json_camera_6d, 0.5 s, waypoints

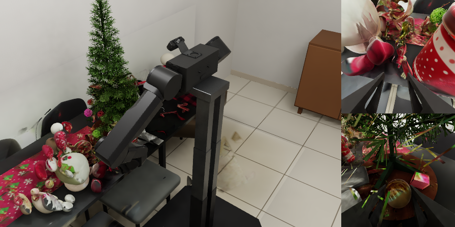R -257 34 2203, -84 52 -16, -45 -51 73, 53. L -276 267 1782, -74 29 61, 42 -51 75, 50. Base. Camera 2069, 0 -83 -56
{"right": {"position": [-0.257, 0.034, 2.203], "rotation": [-0.297, -0.689, -0.661, -0.453, -0.508, 0.733], "gripper": 0.053}, "left": {"position": [-0.276, 0.267, 1.782], "rotation": [-0.533, -0.807, -0.257, 0.418, -0.514, 0.749], "gripper": 0.050}, "base": [0.000, 0.000, 0.000]}

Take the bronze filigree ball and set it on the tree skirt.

{"right": {"position": [-0.257, 0.035, 2.201], "rotation": [-0.303, -0.683, -0.665, -0.454, -0.510, 0.731], "gripper": 0.048}, "left": {"position": [-0.288, 0.275, 1.790], "rotation": [-0.505, -0.820, -0.268, 0.439, -0.512, 0.739], "gripper": 0.050}, "base": [0.000, 0.000, 0.000]}
